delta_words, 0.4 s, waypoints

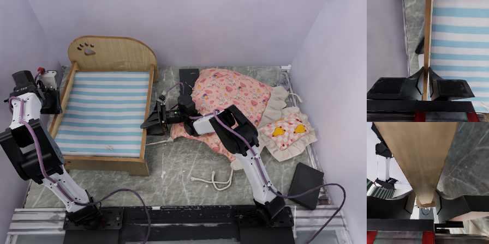R -127 871 495, -99 9 -12, 9 100 0, 50. L -472 845 561, -1 81 58, 100 1 1, 13. Camera 969, 2 86 52, 100 -3 0

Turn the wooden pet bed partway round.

R left 3 up 1 near 1 tipnear 1 cw 1 close 42 L left 5 up 1 near 1 tipleft 1 close 13
